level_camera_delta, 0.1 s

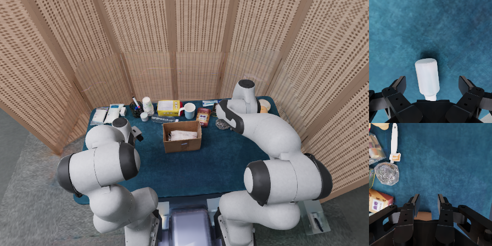R 259 958 629, 0 100 0, 9 0 -100, 30. L -332 1115 538, -7 100 0, 71 4 -70, 85. Camera 1224, -1 83 56, 100 1 0

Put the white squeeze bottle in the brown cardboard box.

R500500500500500500499 L492506496500497497501
